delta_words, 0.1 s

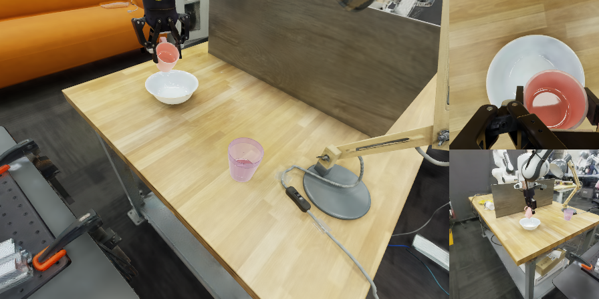R -134 287 593, 7 99 -14, -83 -2 -55, 63. Camera 421, 5 74 68, 100 -7 0

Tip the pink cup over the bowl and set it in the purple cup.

R right 1 down 1 away 12 tipaway 17 tipleft 10 close 40
